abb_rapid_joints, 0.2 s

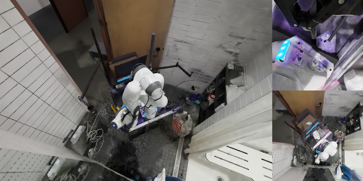R joints -45 0 -40 -162 -21 116 -7, 61 160 94, 38 -65 -66, 87 49 2, 73. Camera -405 338 1276, 50 -22 -84, -42 -91 0
MoveAbsJ [-44.9,-0.1,-40.5,-162.2,-20.6,115.7,-7.2], vmax, fine, tool0;
g_MoveTo 72.7;

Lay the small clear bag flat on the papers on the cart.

MoveAbsJ [-44.7,6.3,-39.3,-161.6,-16.6,121.5,-11.1], vmax, fine, tool0;
g_MoveTo 72.4;
